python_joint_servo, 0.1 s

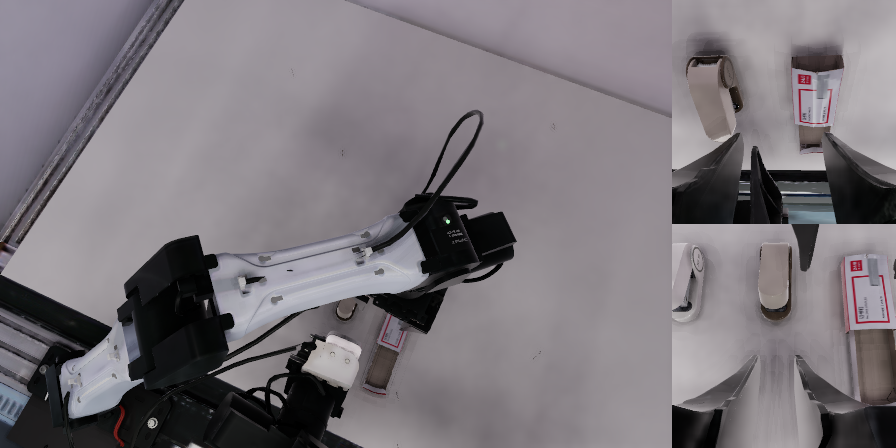R joints 81 109 58 -18 63 68, 190 33 42, 90 3 -43, 2 -100 -2, 24. L joints -48 132 116 -76 -2 -44, 268 -16 65, 1 4 -100, -6 -100 -5, 53. Camera 143 11 759, 29 12 -95, 40 -92 1
right.servo_j([1.413, 1.907, 1.016, -0.318, 1.099, 1.193])
right.gripper.move(0.024)
left.servo_j([-0.836, 2.311, 2.030, -1.326, -0.037, -0.772])
left.gripper.move(0.053)

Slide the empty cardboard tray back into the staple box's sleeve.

right.servo_j([1.521, 1.807, 0.931, -0.582, 1.181, 1.435])
right.gripper.move(0.022)
left.servo_j([-0.863, 2.345, 2.062, -1.278, -0.049, -0.853])
left.gripper.move(0.054)
